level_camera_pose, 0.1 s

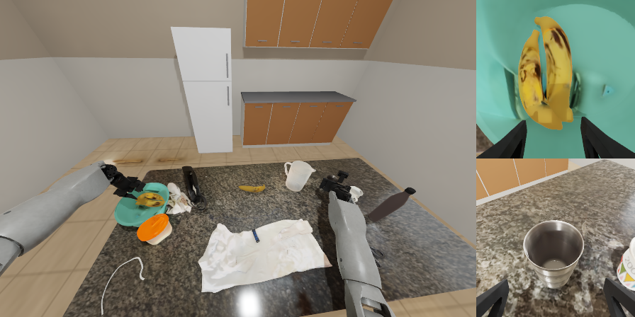R 590 639 526, 46 48 75, 85 0 -52, 90. L -543 626 438, 16 98 13, -17 16 -97, 49. Base. Camera 743, 1 64 77, 100 -1 0
R647660381546548575585500448090 L364656360516598513483516403049 B500500500

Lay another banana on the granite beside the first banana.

R649661384546547575585500448089 L367663359516598511481514403051
